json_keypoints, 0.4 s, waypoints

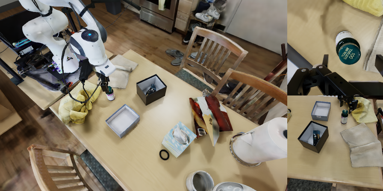R 458 -14 127, 1 0 -100, -68 74 -1, 78. Camera 956 -307 836, -34 44 -83, 79 61 0
{"arm": {"points": [457.3, -13.9, 247.1, 491.7, -50.6, 127.6, 425.2, 21.9, 126.6]}}

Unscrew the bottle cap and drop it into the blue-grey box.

{"arm": {"points": [461.5, -15.2, 227.4, 494.9, -51.7, 107.6, 428.8, 20.4, 107.1]}}
